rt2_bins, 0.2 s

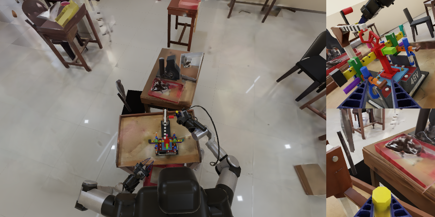R 642 -97 229, 79 54 -30, 56 -83 0, 20. L 285 119 169, 70 -71 5, -65 -66 -38, 32. Camera 51 19 1338, 50 -1 -87, -4 -100 -2

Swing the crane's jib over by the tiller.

0 130 128 128 128 128 128 212 128 128 128 128 128 128 175
